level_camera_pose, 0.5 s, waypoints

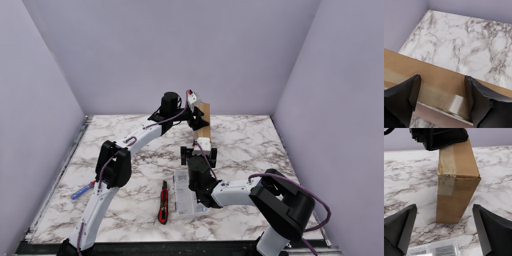R 40 648 497, 6 8 99, 100 -1 -6, 80. L 67 614 667, 94 16 31, 31 1 -95, 61. Camera 816, 1 71 70, 100 -2 0
R510662374506508599600499494080 L517654417594516531531501405061

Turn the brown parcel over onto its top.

R517662388505509600599512494080 L516657417593520531532497405060
